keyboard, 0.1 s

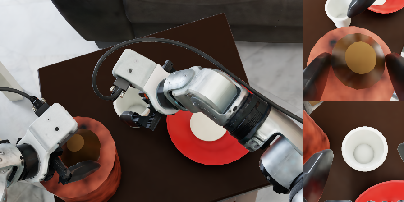R -104 764 359, -59 75 31, 48 2 88, 77. L -189 720 255, 48 77 41, 65 0 -76, 65. Camera 1607, -9 90 42, 99 10 0

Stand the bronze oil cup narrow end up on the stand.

R> r1 L> x41
